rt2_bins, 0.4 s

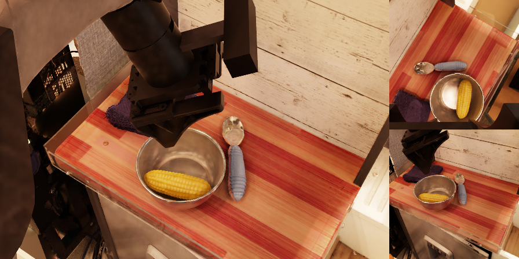R 325 67 117, 18 -34 -92, -86 -51 2, 46. Camera 43 -160 608, 49 32 -81, 55 -83 0

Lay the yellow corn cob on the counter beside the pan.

0 127 132 120 130 136 110 92
